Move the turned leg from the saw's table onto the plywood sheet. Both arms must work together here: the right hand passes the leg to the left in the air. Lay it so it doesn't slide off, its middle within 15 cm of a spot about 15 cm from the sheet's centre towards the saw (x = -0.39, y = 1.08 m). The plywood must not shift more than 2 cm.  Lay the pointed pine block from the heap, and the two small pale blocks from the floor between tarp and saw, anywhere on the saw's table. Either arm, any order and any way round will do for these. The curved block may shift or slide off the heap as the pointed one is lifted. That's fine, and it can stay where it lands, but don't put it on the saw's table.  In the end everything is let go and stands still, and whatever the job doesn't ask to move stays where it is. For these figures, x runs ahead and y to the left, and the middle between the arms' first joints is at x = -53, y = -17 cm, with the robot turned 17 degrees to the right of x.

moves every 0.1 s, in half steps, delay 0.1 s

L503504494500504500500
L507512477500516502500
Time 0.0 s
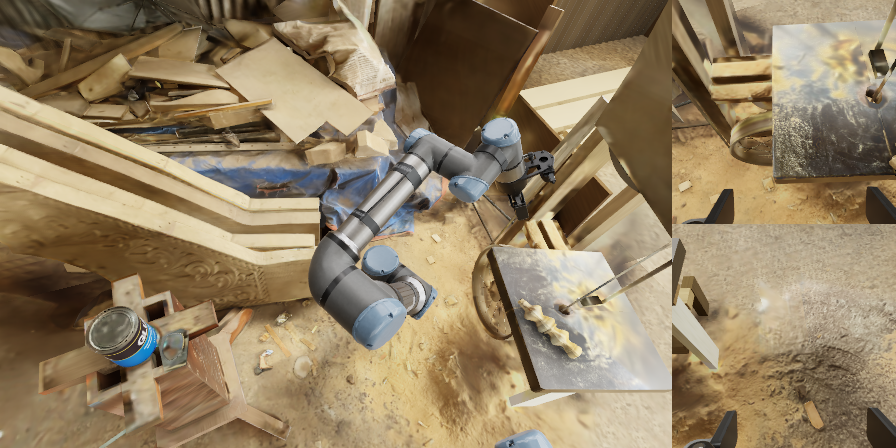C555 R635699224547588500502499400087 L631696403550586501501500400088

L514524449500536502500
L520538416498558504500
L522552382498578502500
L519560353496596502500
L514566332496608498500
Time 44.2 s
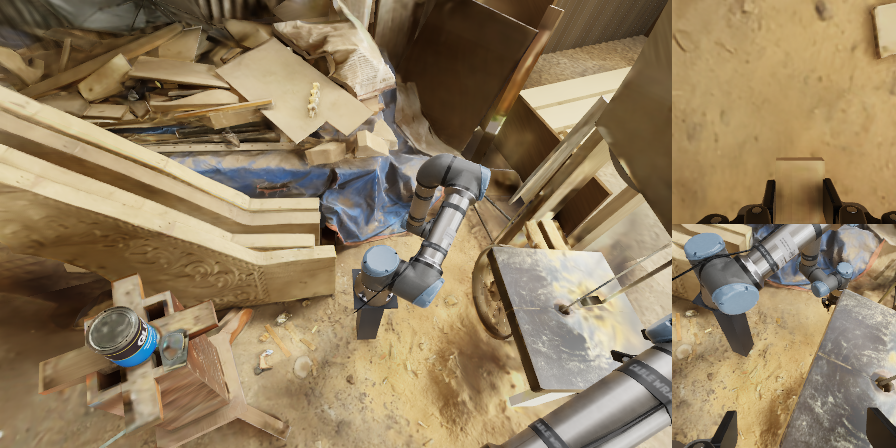C555 R645677302474582551589500545087 L628890482501600501594499534034

L474324449500512502490
L479364459500510502490
L479362459500510502490
L479358457500510502490
L479344453500510502490
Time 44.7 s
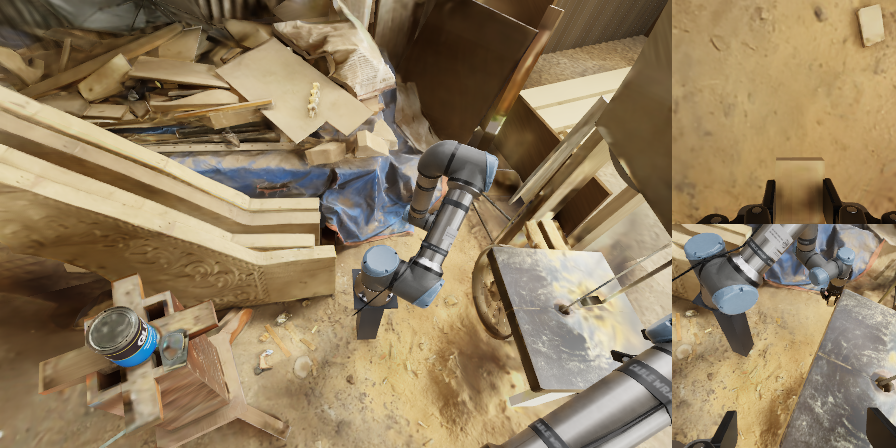C555 R645677302474582551589500545087 L624864475500600500596500528034

L478332449500510502490
L478324445500512502490
L483364456500508502490
L485364454500510502490
L490360450500510502490
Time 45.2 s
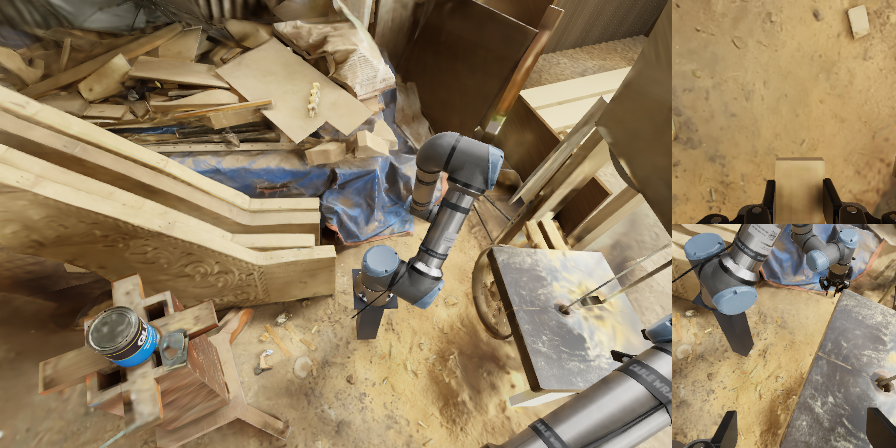C555 R645677302474582551589500545087 L622840468499600500597501523034

L492346445500512502490
L497334439500512502490
L502328434498512502490
L502368448498510502490
L509368443500510502490
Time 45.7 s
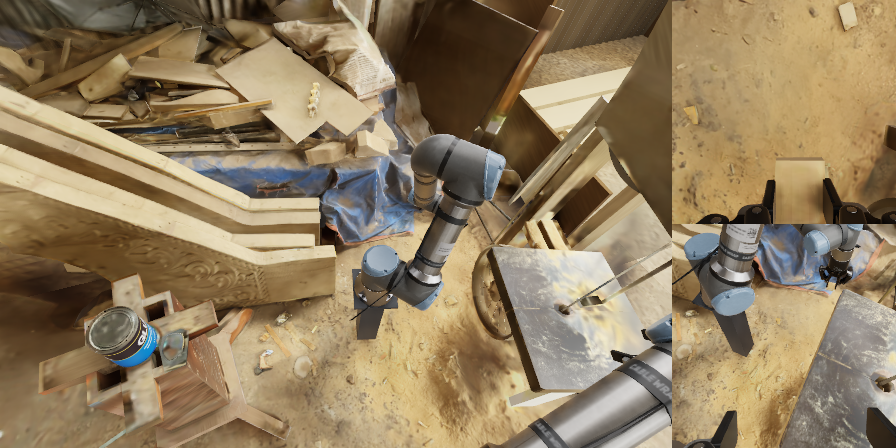C555 R645677302474582551589500545087 L621819461499600500598501518034

L515366437500510502490
L527356429500510502490
L538346420500512502490
L551346413500512502490
L542382431500510502490
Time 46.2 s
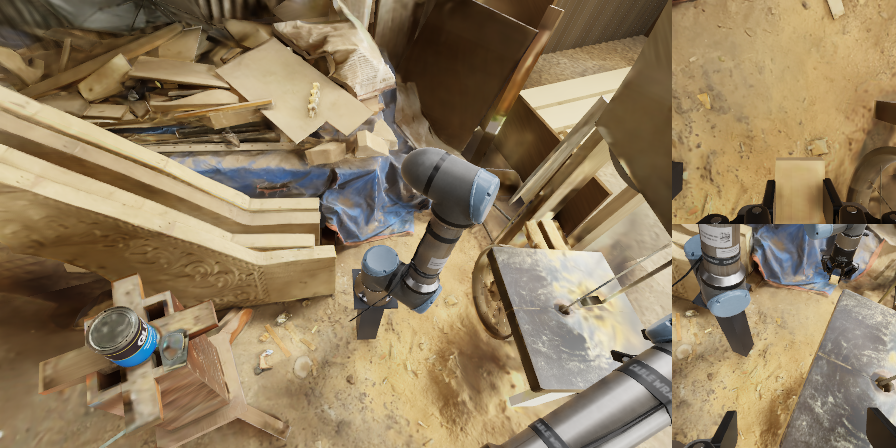C555 R645677302474582551589500545087 L625796450498600499599503512034

L551384427500510502490
L559386424500510502490
L568378415500510502490
L578370406500510502490
L561398425500506502490
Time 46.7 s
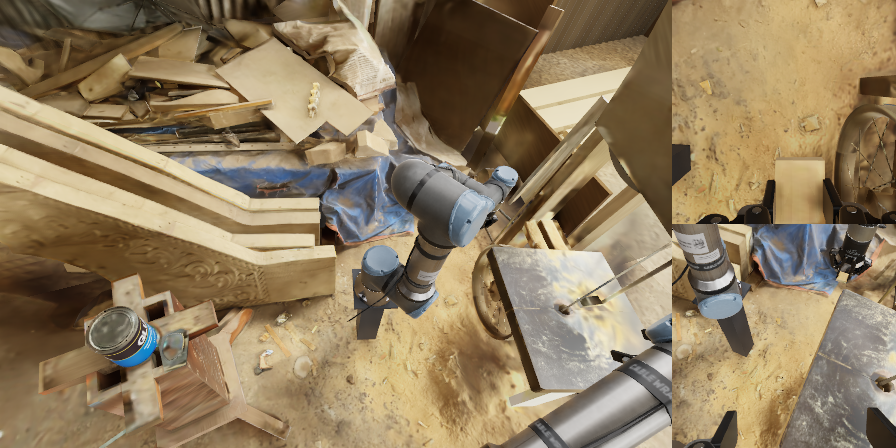C555 R645677302474582551589500545087 L633780439497600499600504508034

L566398421500506502490
L570398418
L580390407
L589384398
L570410418
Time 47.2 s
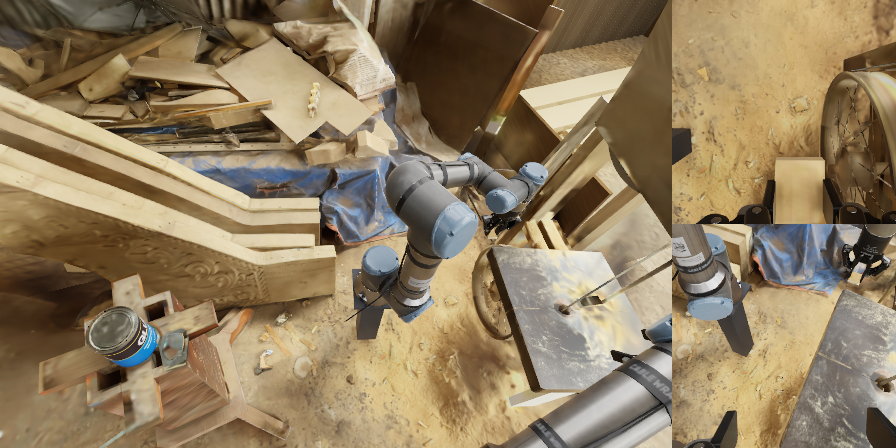C555 R645677302474582551589500545087 L643764426496600499600505505034

L575408414500502500490
L579410411
L588404400
L577432412
L563464429
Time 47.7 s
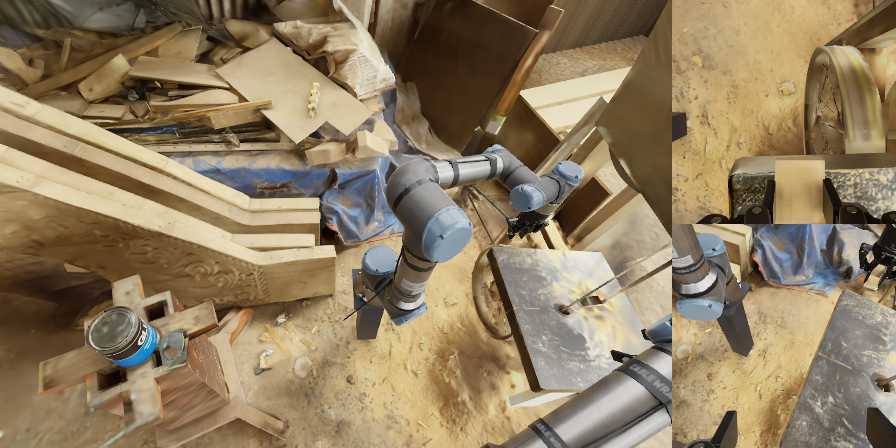C555 R645677302474582551589500545087 L655749413496600499600504504034

L547494447
L537516460
L532526468
L530530471
L527528477
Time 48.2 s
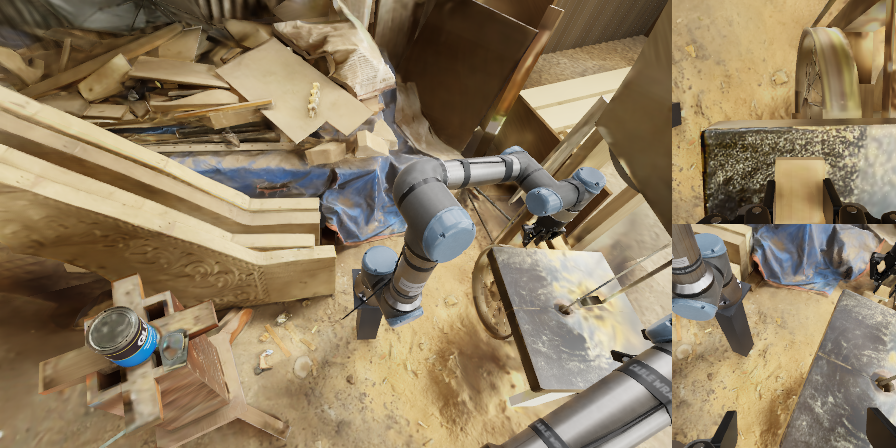C555 R645677302474582551589500545087 L663748404495600499600505504034

L520532482
L516532488
L511534491
L509536495
L506534497
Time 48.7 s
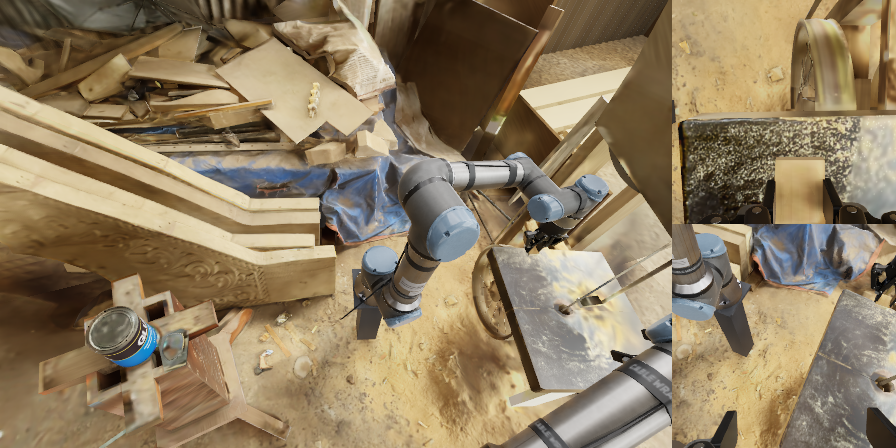C555 R645677302474582551589500545087 L665752402496600499600504504034

L506532497
L504528496
L504526498
L504524498
L504522498
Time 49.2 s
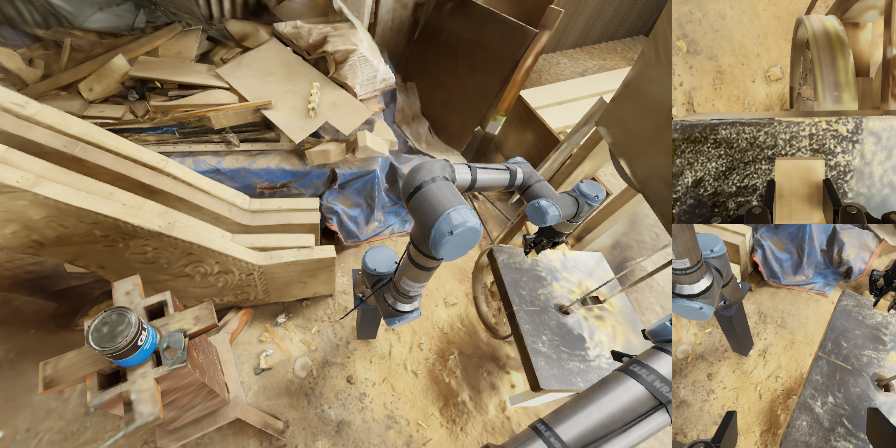C555 R645677302474582551589500545087 L666756401496600499600504504034

L504520498
L502518498
L502516498
L502516498
L502514498
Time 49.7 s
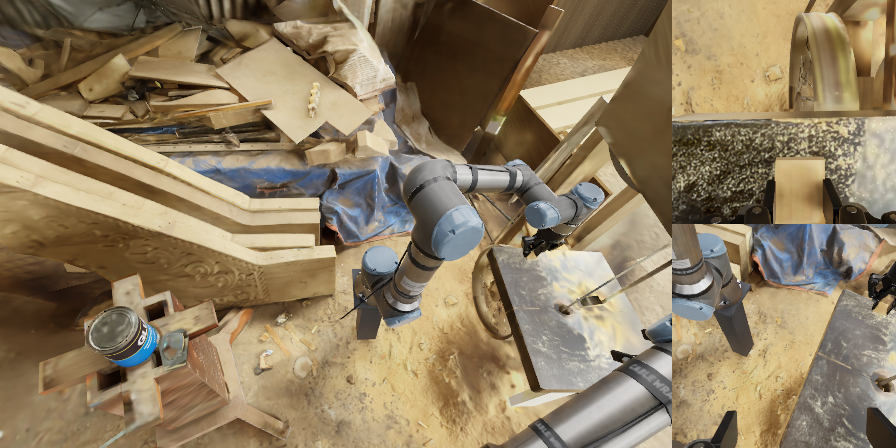C555 R645677302474582551589500545087 L666758401496600499600504504034

L502514500
L502514500
L502512500
L502512500
L502512498
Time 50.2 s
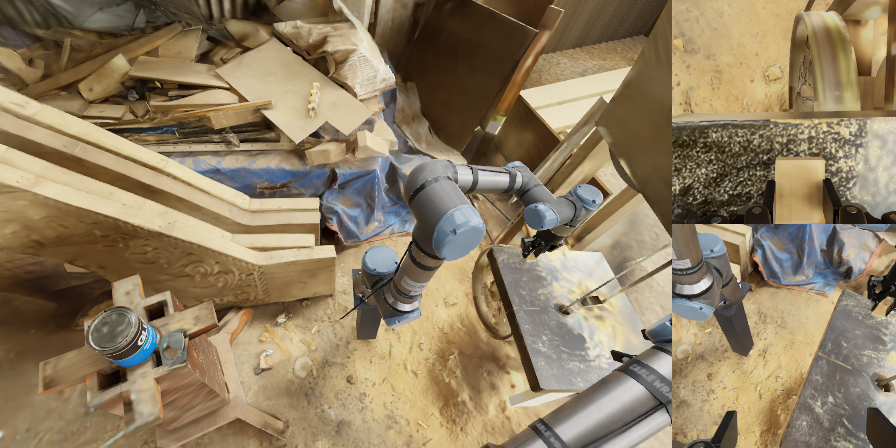C555 R645677302474582551589500545087 L666760401496600499600504504034

L502512498
L502512498
L502512498
L502512500
L502512500
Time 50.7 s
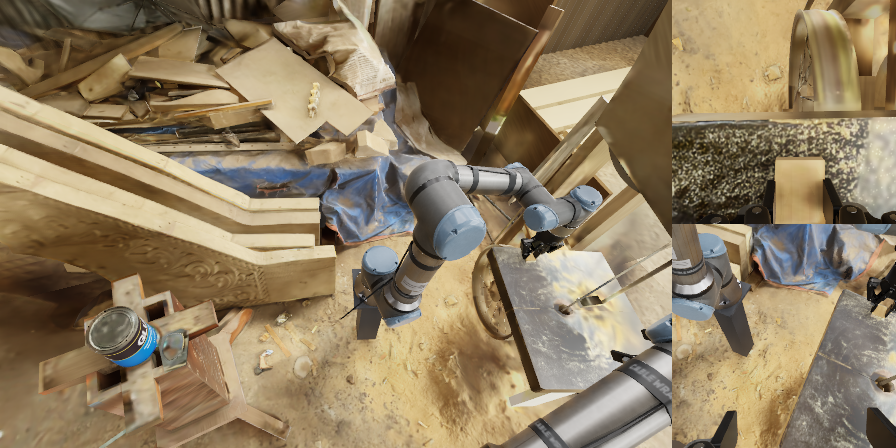C555 R645677302474582551589500545087 L666761401496600499600504504034

L502510500
L502508500
L502506500
L502504500
hold
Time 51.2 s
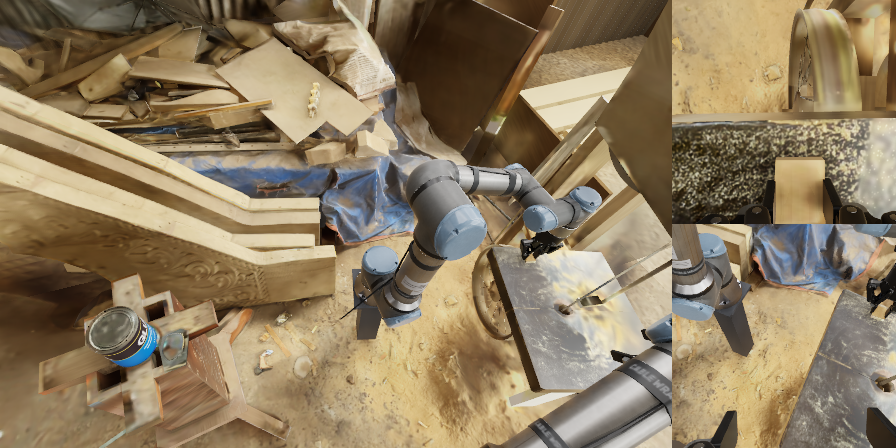C555 R645677302474582551589500545087 L666762401496600499600504504034

hold
hold
hold
hold
hold
L500498500500500500520
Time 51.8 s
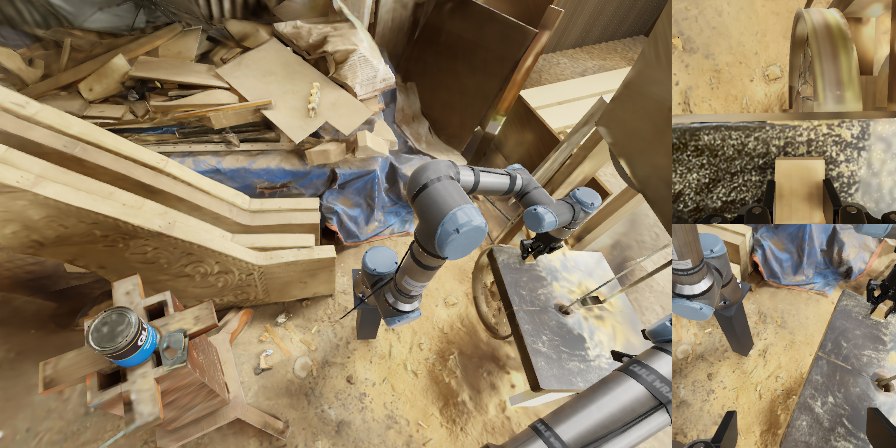C555 R645677302474582551589500545087 L666763401495600499600505504034

L500498500500500500520
L500498500500500500520
L500500500500500500520
L500500500500500500520
L500500500500500500505
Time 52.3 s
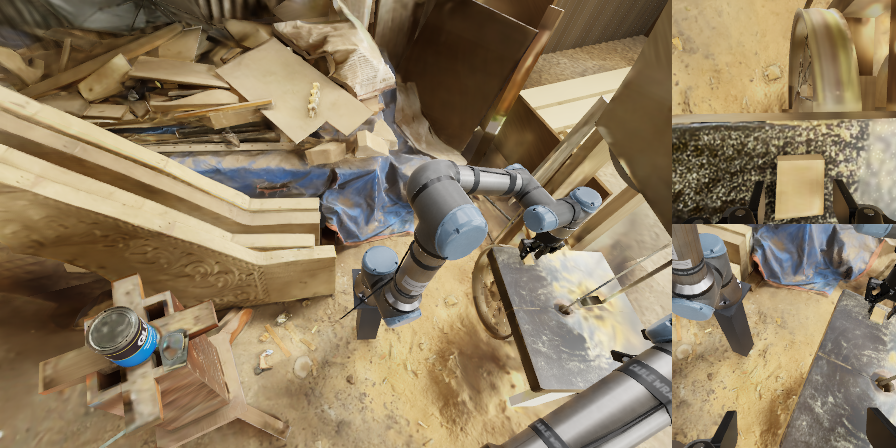C555 R645677302474582551589500545087 L667762401495600499600505504052

hold
hold
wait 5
L487458509500504500515
L476416517500508500515
L449388538500518498515
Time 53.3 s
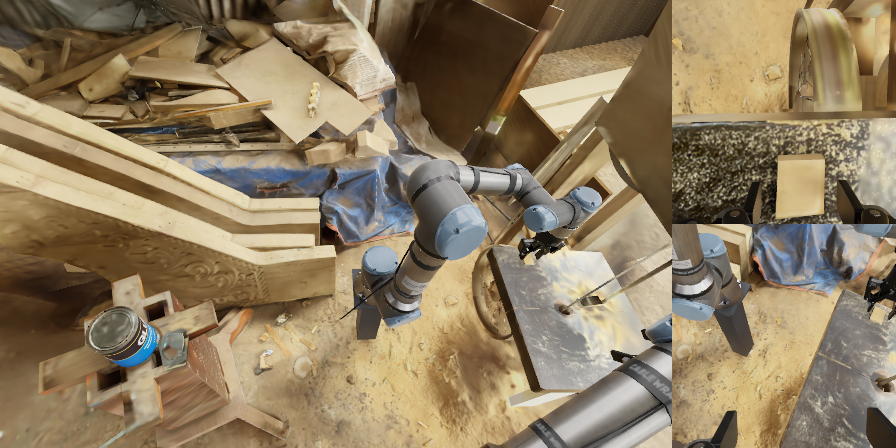C555 R645677302474582551589500545087 L666760401495600499600505503054

L425376558500526498515
L405376573500534498508
L389380584500538496500
L412410566500530498500
L407414570500532498500
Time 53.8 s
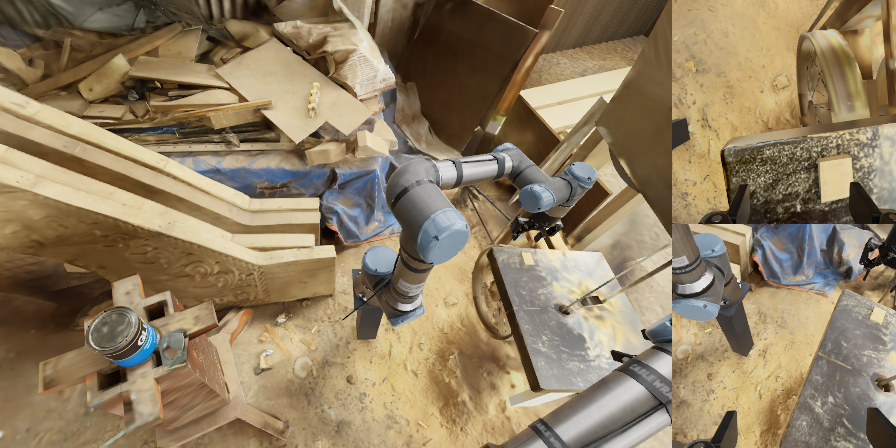C555 R645677302474582551589500545087 L654742410497600500599503488070

L403416571500534498500
L392408580500536498500
L383400585500540498500
L379394588500542498500
L405418569500532498500
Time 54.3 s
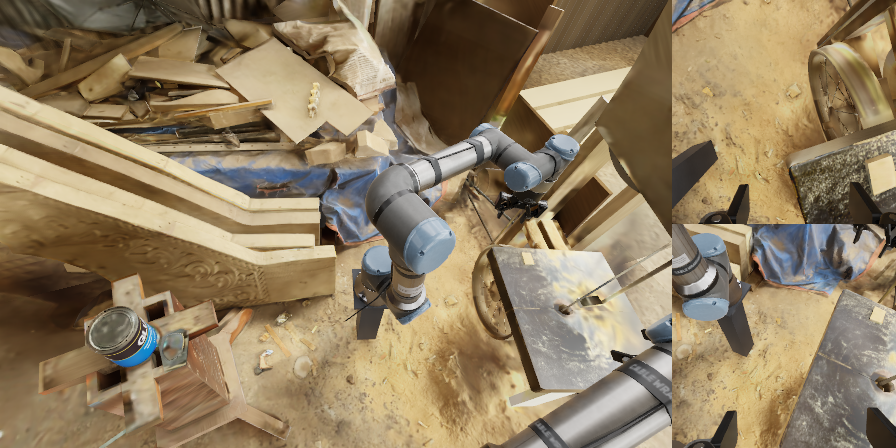C555 R645677302474582551589500545087 L639729422498600500595502470070

L405416569500532498500
L403414571500534498500
L394406578500536498500
L385398585500540498500
L379394588500542498500
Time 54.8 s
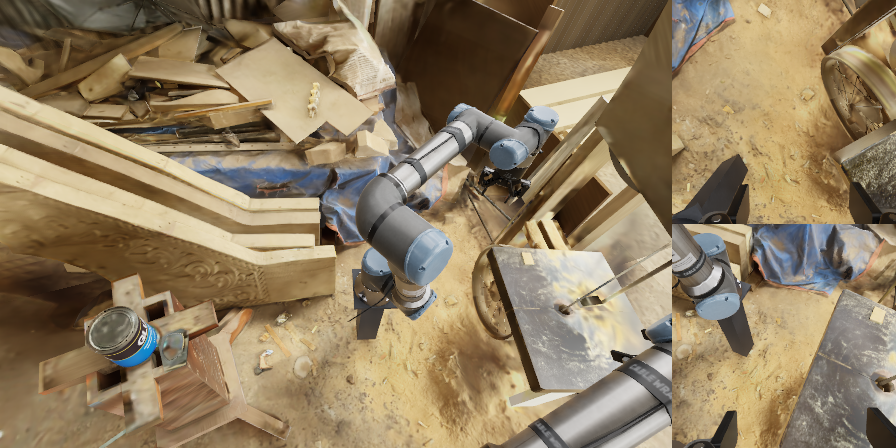C555 R645677302474582551589500545087 L626717432499600500589501455070

L405418567500532498500
L434442547500522498500
L461466526500512498500
L480484514
L491492507
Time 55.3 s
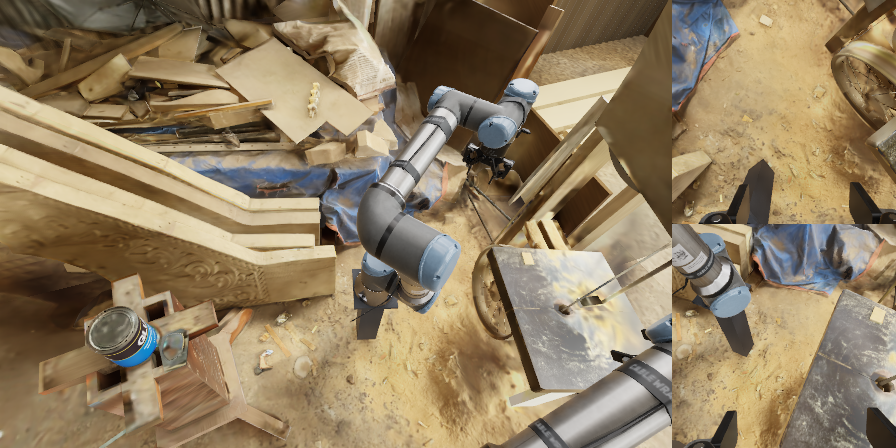C555 R645677302474582551589500545087 L613705441500600500581501442070

L496496504
hold
hold
hold
hold
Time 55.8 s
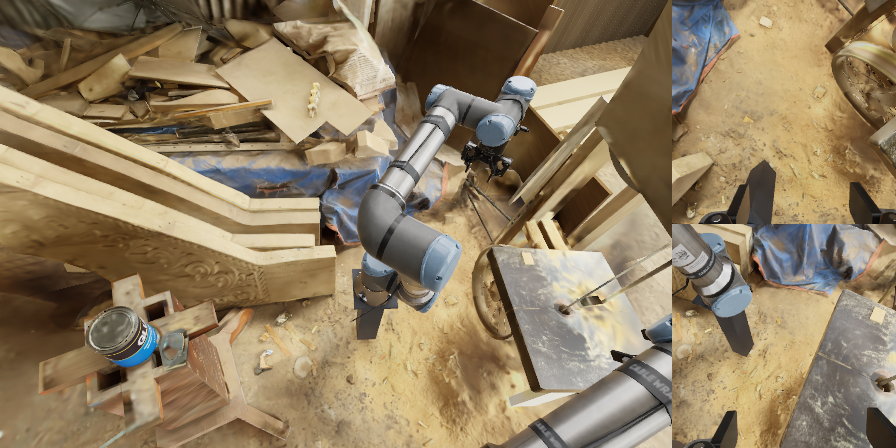C555 R645677302474582551589500545087 L612705442500600500581500441070

hold
L505504505
L516510520500496500500
L531520546500492500500
L551534581500486500500
L571552615500480500500
L591574650500474500500
L608600680500468500500
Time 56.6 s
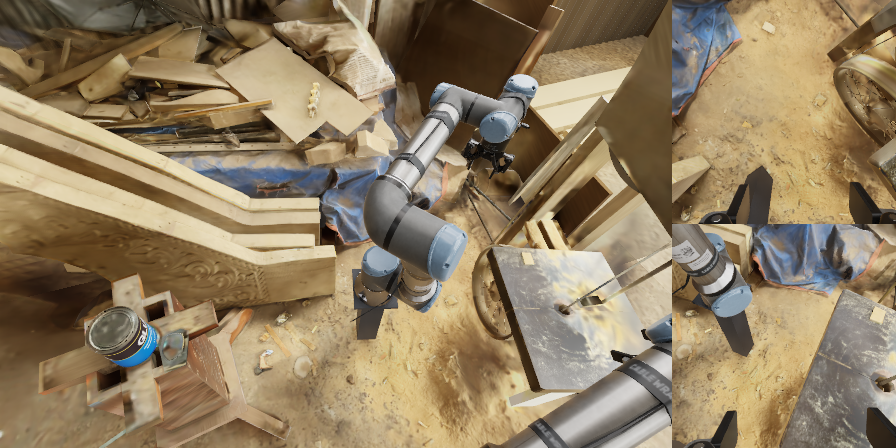C555 R645677302474582551589500545087 L619709452500600501585500447070

L621630706500462500500
L595610666500470500500
L602636679500466500500
L606670692500462500500
L584642655500470500500
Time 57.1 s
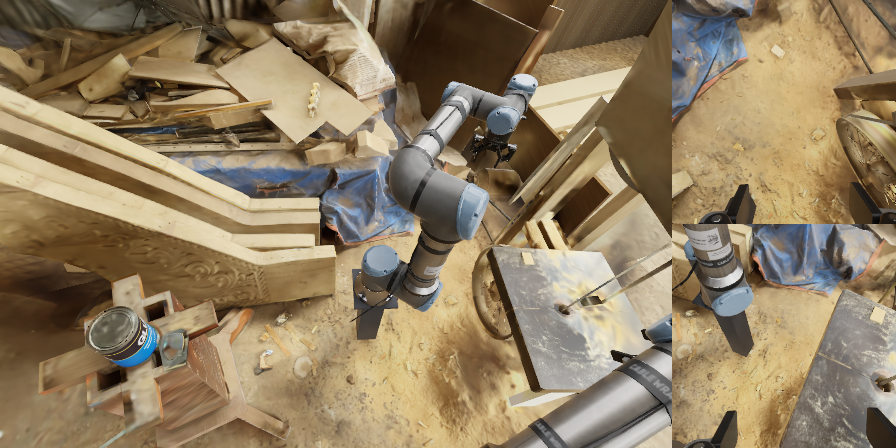C555 R645677302474582551589500545087 L635727479500600501593500462070

L592682674500464500500
L567642629500474500500
L575688650500466500500
L581740667500460500500
L564704637500466500500
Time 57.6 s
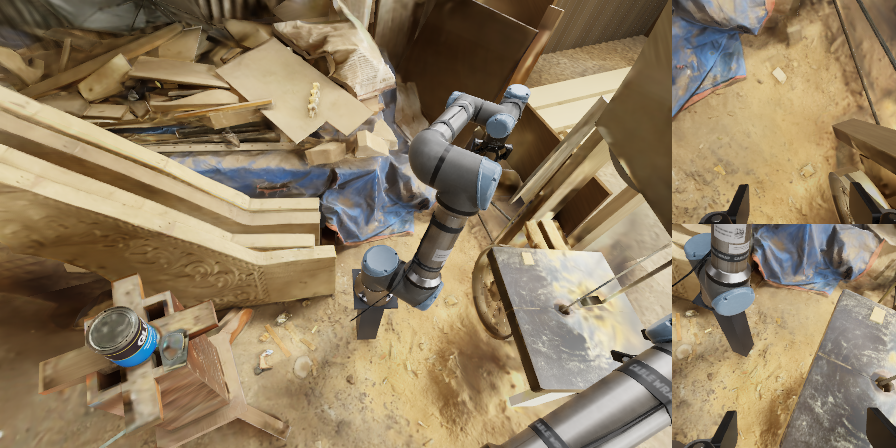C555 R645677302474582551589500545087 L646749500500600501597500477070

L567754647500462500500
L546694604498472500500
L547746614498466500500
L533692582498474500500
L531750592500466500500
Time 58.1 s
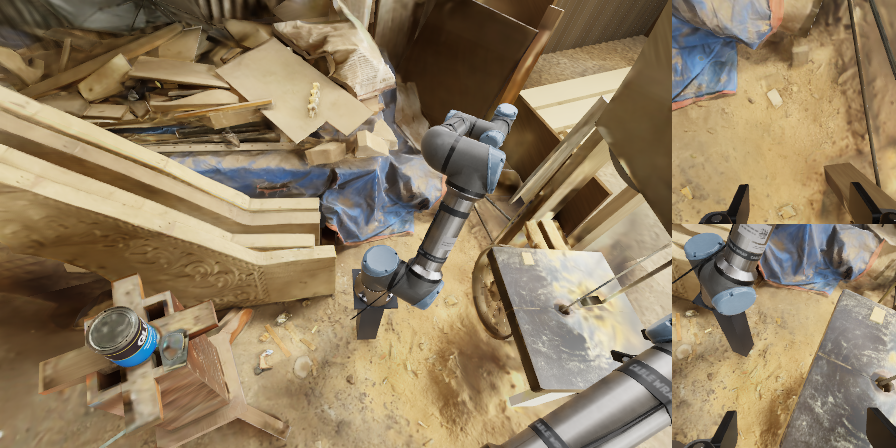C555 R645677302474582551589500545087 L655782520500600500600500494070

L522696567500474500500
L520756573500466500500
L512700552500474500500
L506758551500468500500
L502700536500476500500
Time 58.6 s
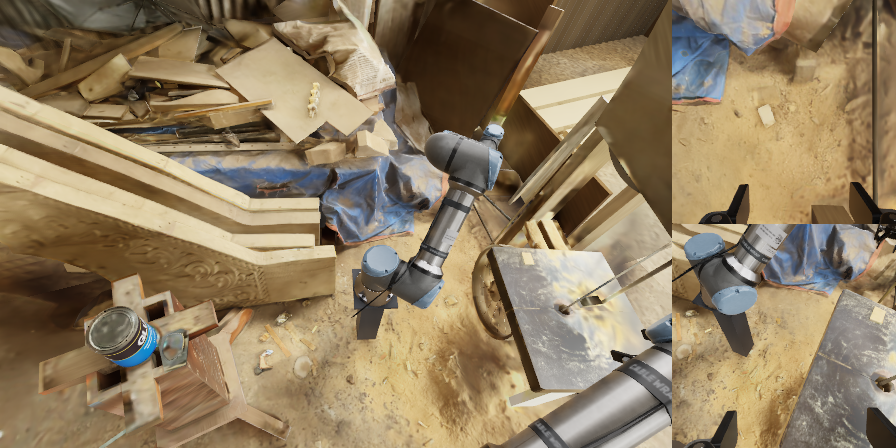C555 R645677302474582551589500545087 L659815531500600500599500510070

L496754532500468500500
L485796520500464502500
L486746512500470502500
L476776501500466502500
L478702495500476500500
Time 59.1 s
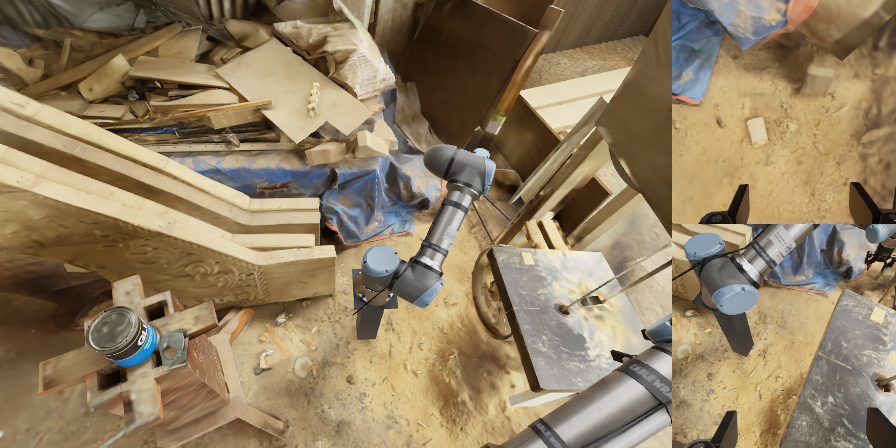C555 R645677302474582551589500545087 L659856536500600500596500527070

L470726484500472500500
L461742471500472500500
L467696474500476500500
L462706463500476500500
L459698457500476500500
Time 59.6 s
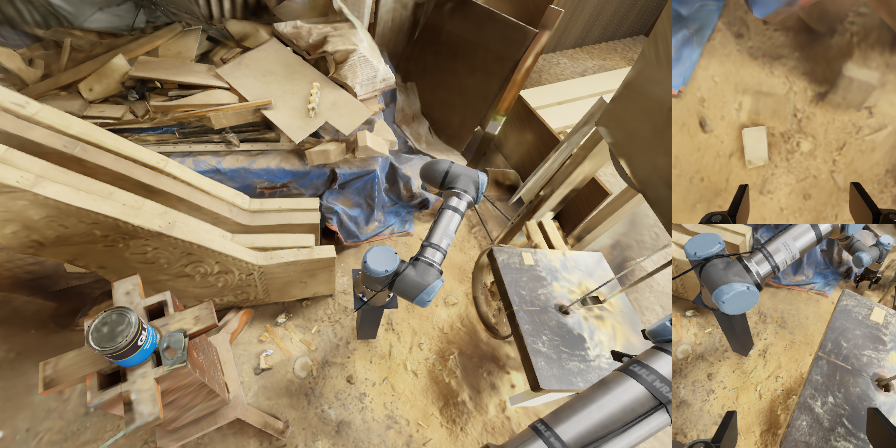C555 R645677302474582551589500545087 L654888533500600500591500540070

L457690453500476500500
L459668455500480500500
L468628462500484500500
L477586473498490500500
L486552484498494500500
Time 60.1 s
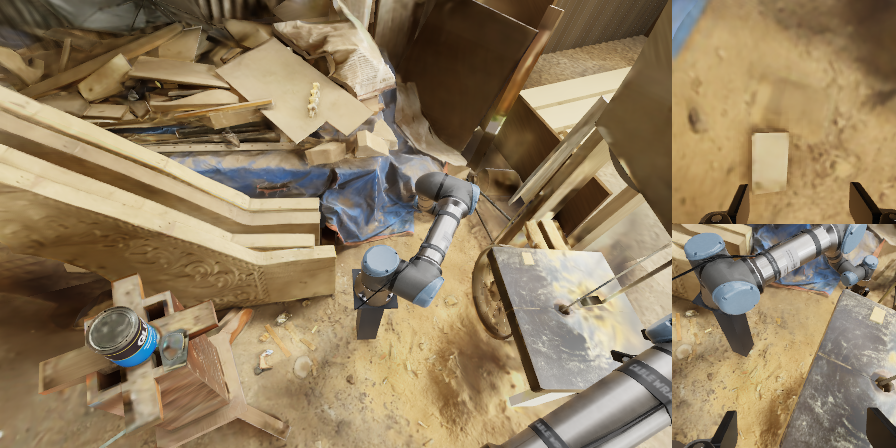C555 R645677302474582551589500545087 L649910528500600500587500549070

L491528491
L495516495
L496508496
L496506498
L498504498
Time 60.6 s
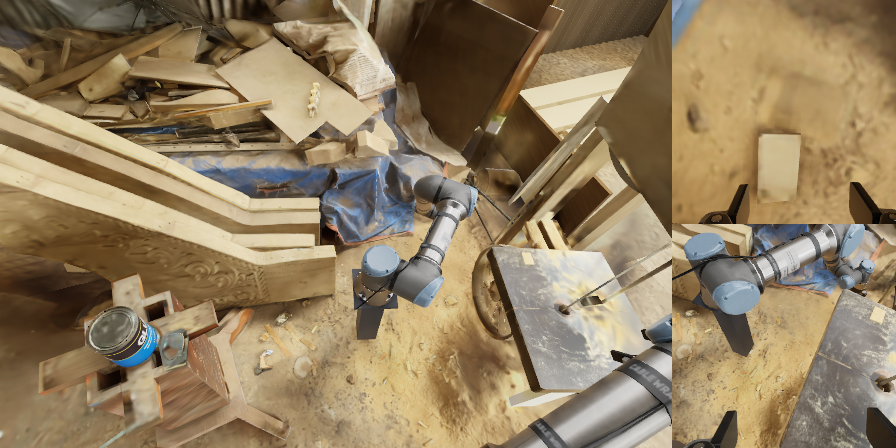C555 R645677302474582551589500545087 L648915526500600500586500551070

hold
hold
hold
hold
hold
L498506500502502500477
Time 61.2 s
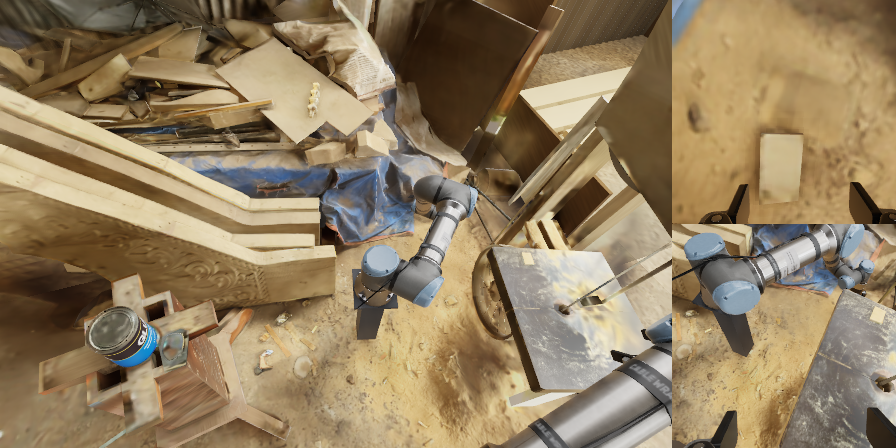C555 R645677302474582551589500545087 L648916526500600500586500551070

L494512499502502500477
L492516499502502500477
L490520499
L490520499500502498486
L492520499
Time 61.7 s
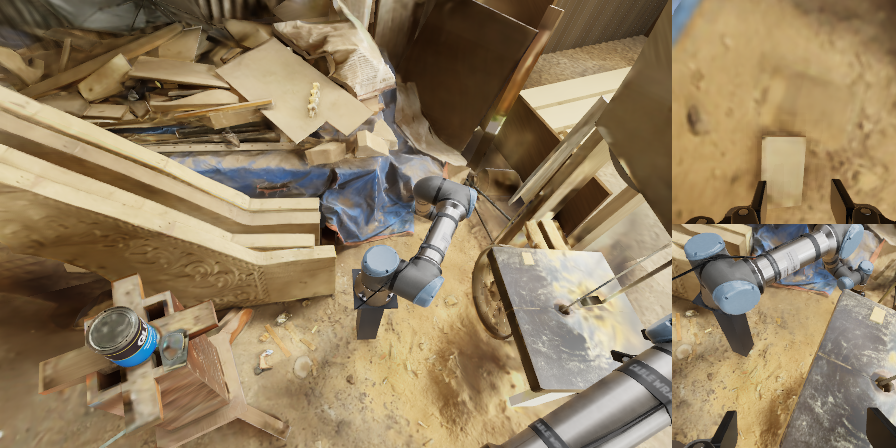C555 R645677302474582551589500545087 L647917526500600500586500550047

L492518499500504498500
L494516499
L494514499
L494514499
L494512499
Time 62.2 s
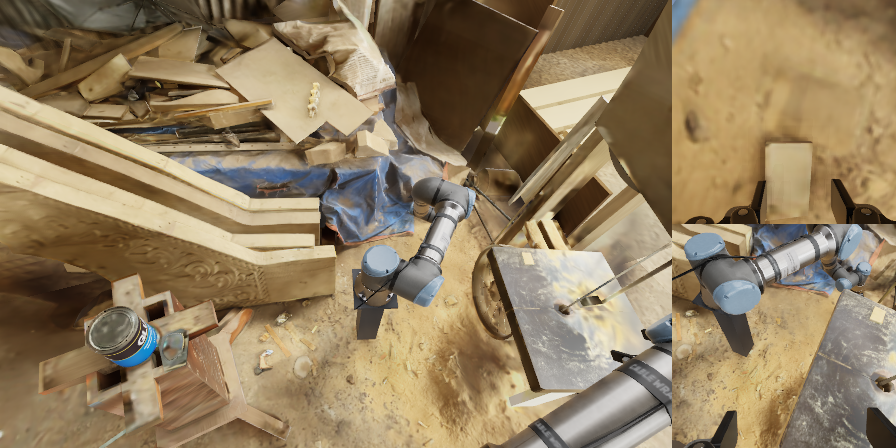C555 R645677302474582551589500545087 L646920526501600500587499549047

L496512500
L496510500
L496510500
L496508500500502500500
L496508500
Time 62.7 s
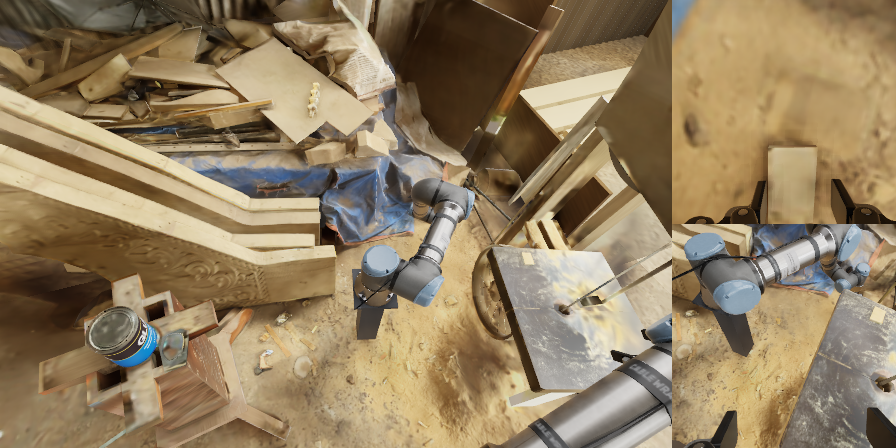C555 R645677302474582551589500545087 L646922526501600500587499549047

L496508500
L496508500
L496508500
L498508500500502498500
L498508500
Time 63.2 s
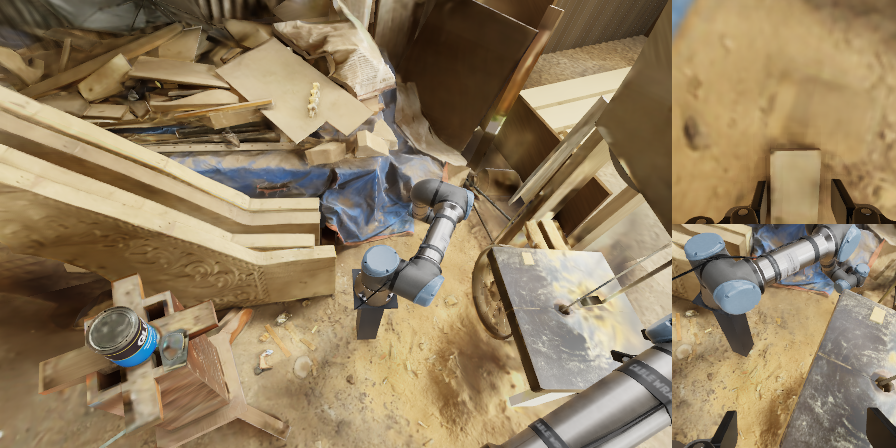C555 R645677302474582551589500545087 L645923526501600500588499548047

L498508500
L498506500
L498504500
hold
hold
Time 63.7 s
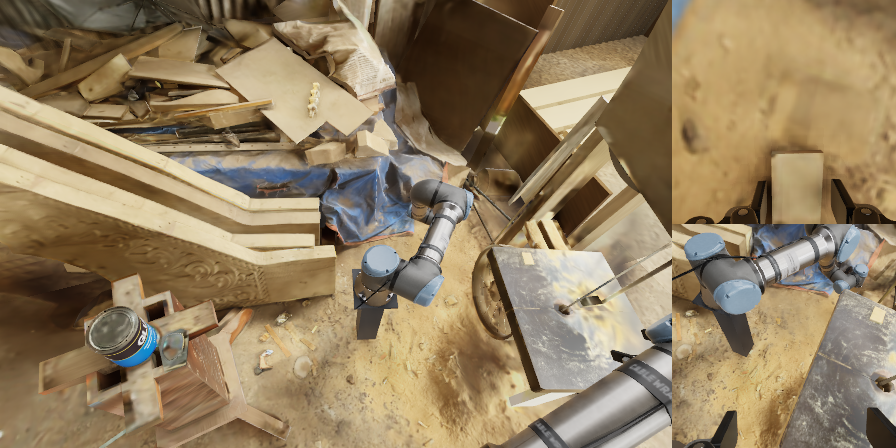C555 R645677302474582551589500545087 L645924526501600501588498548047

hold
L500500500500500500460
L500500500500500500460
L500500500500500500460
hold
L500500500500500500462
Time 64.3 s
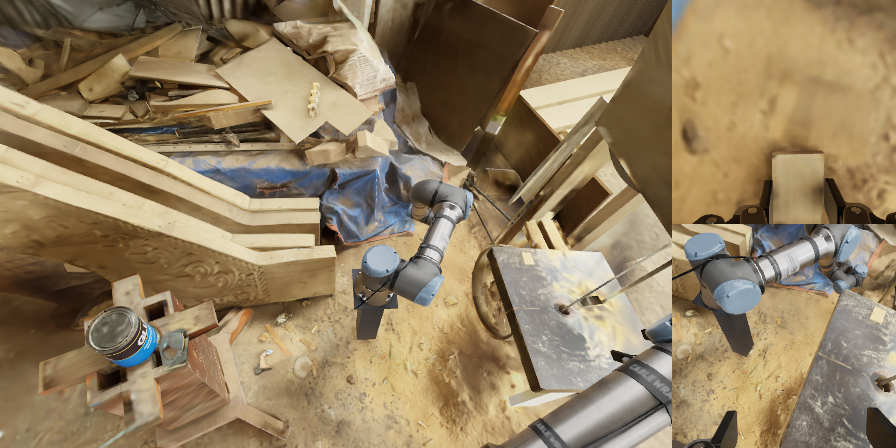C555 R645677302474582551589500545087 L645924526502600501588498548033

L500500500500500500467
L500500500500500500467
L496454496500502500467
L495406491
L489364475500504502490
L484334464502506500490
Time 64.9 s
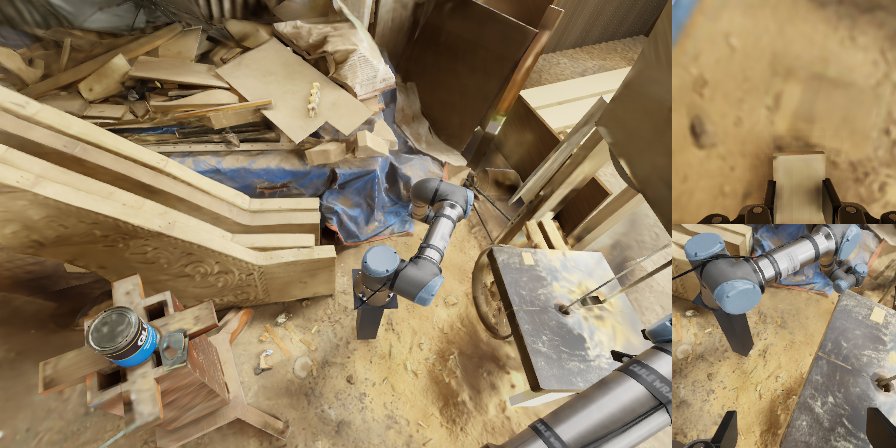C555 R645677302474582551589500545087 L644918524501600500588499547033

L475326441502508502490
L478364449502508502490
L474368434502510502490
L471368426500510502490
L466358413500512500490
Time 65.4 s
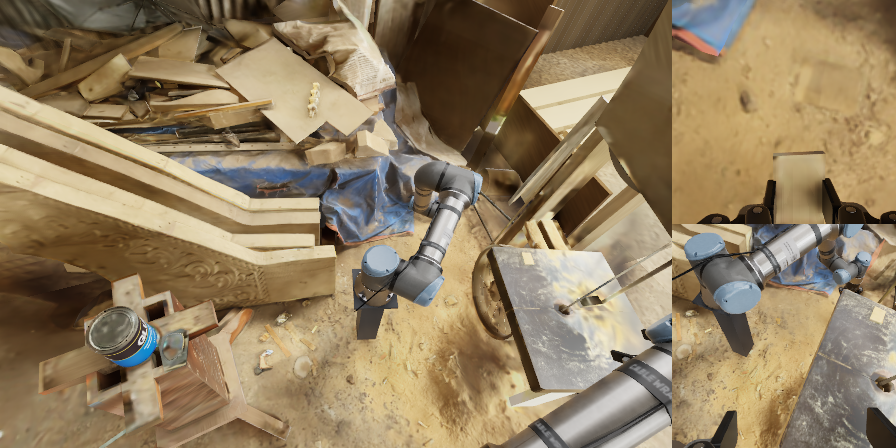C555 R645677302474582551589500545087 L640896516500600500590499543033

L463346405500514500490
L471378426500510500490
L469376422500510500490
L467372420500512502490
L464360409500512502490
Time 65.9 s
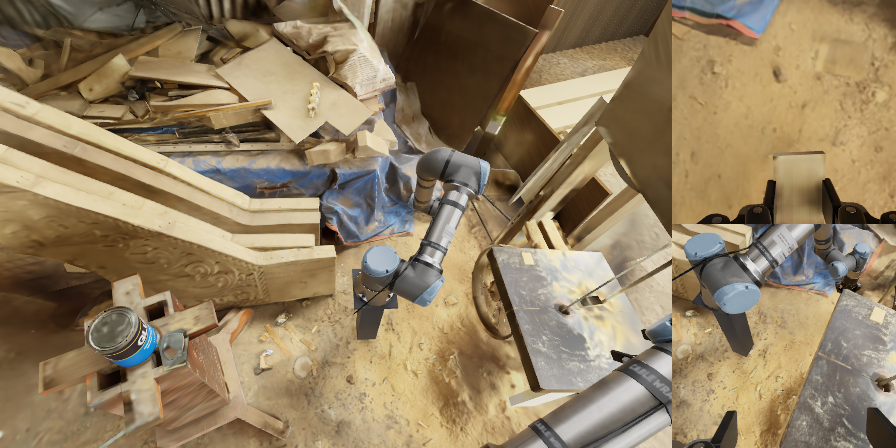C555 R645677302474582551589500545087 L636879505500600500592500539033

L461348403500514502490
L469380424500510502490
L467378422500512502490
L467374418500512502490
L462362409500512502490
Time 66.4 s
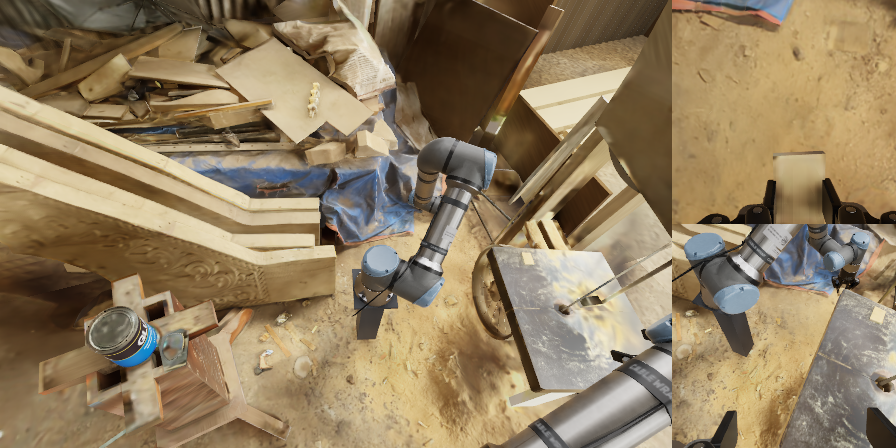C555 R645677302474582551589500545087 L631859493499600500594501533033

L461350401500514502490
L469382422500510500490
L469378420500512500490
L472374416500512500490
L473360406500512502490
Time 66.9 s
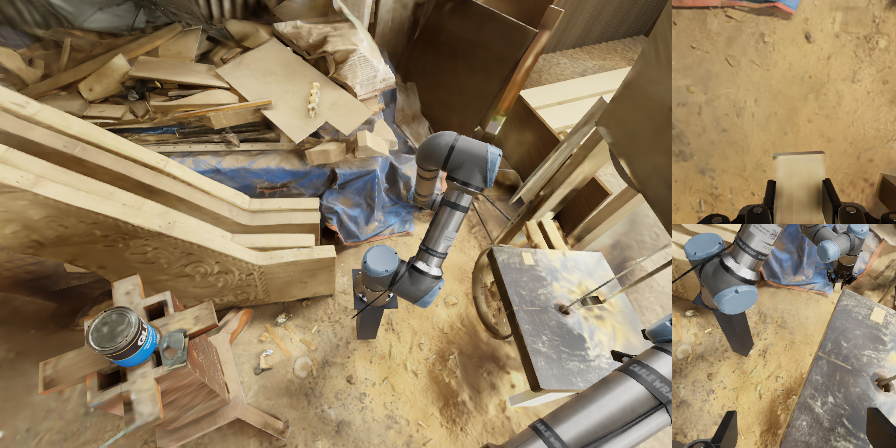C555 R645677302474582551589500545087 L625838479499600500596501527033

L474350398500514502490
L479382419500510502490
L482378417500512502490
L486374414500512502490
L489360404500514502490
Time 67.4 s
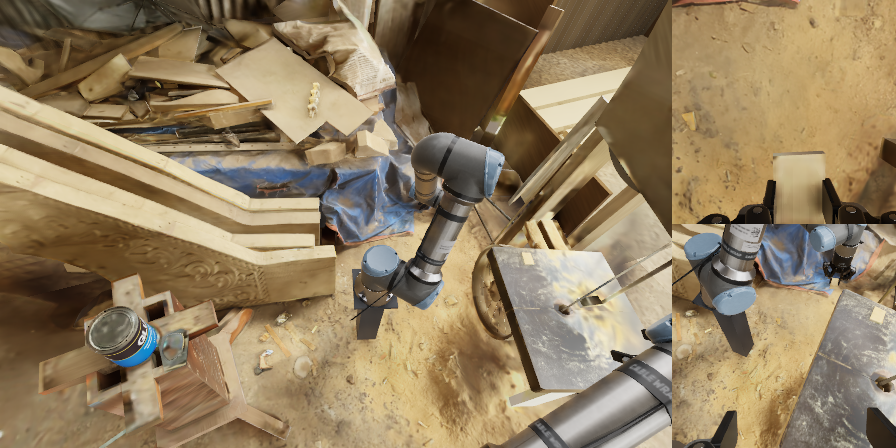C555 R645677302474582551589500545087 L622819466498600499598502521033

L494350395500514502490
L498382417500510502490
L502380414500512502490
L511376411500512502490
L521364404500512502490
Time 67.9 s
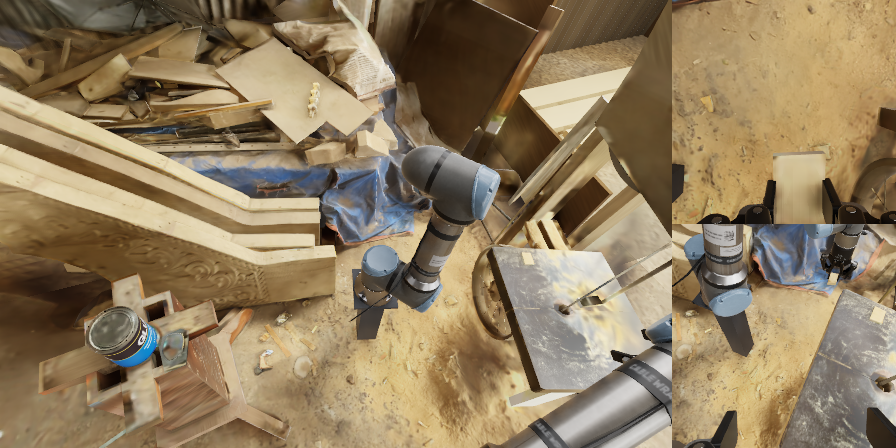C555 R645677302474582551589500545087 L622801454497600499599503515033

L533354395500514502490
L530384419500510500490
L536382416500510500490
L541380412500510500490
L550370403500510500490
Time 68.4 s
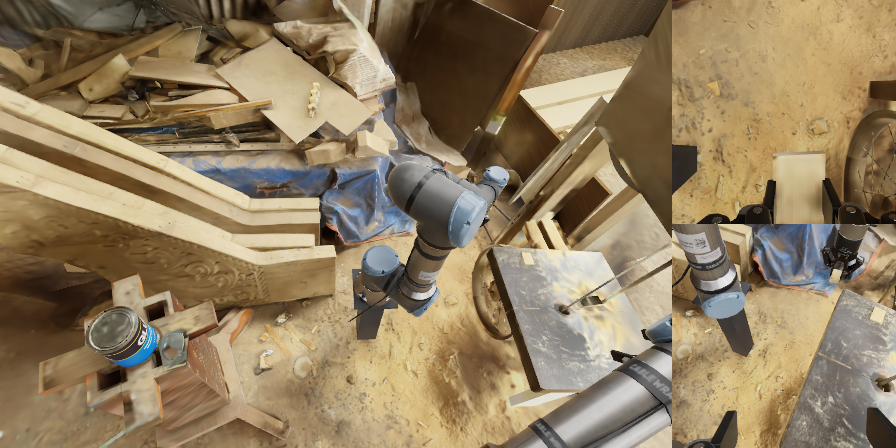C555 R645677302474582551589500545087 L626781440496600499600504509033

L557362394500510500490
L546392415500508500490
L549390411500506500490
L553390406
L563382395
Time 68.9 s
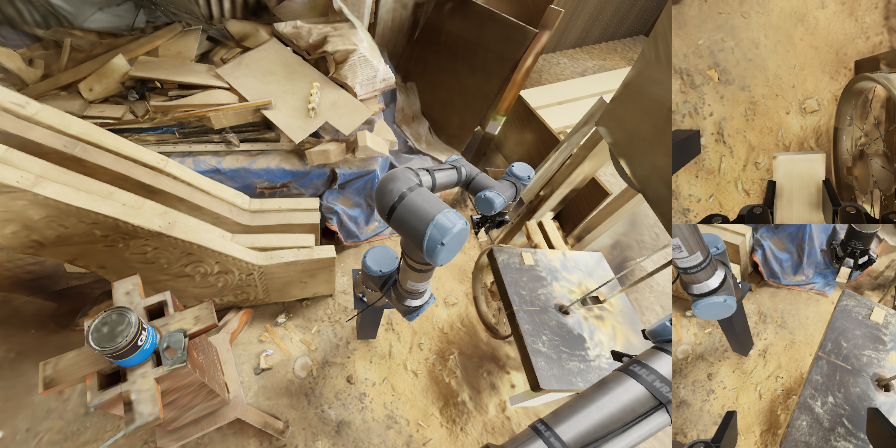C555 R645677302474582551589500545087 L634763426496600499600504504033

L570376383
L555402408
L558402402
L546436421
L538464432
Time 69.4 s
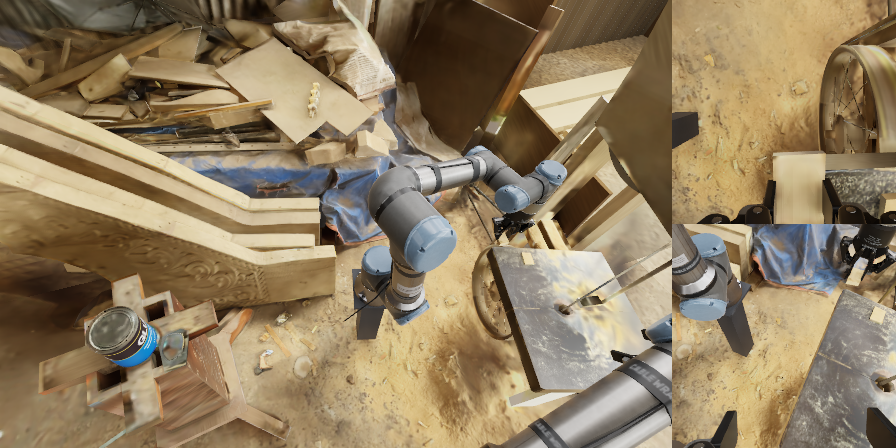C555 R645677302474582551589500545087 L643747411496600499600504504033

L529490443
L524508452
L521518456
L519520460
L514526469
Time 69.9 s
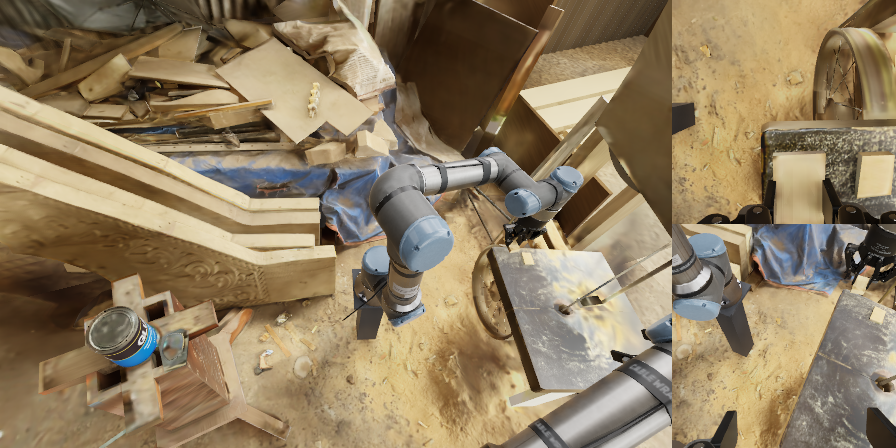C555 R645677302474582551589500545087 L647747404496600499600504504033

L507530477
L504532484
L501532490
L499532492
L499530494
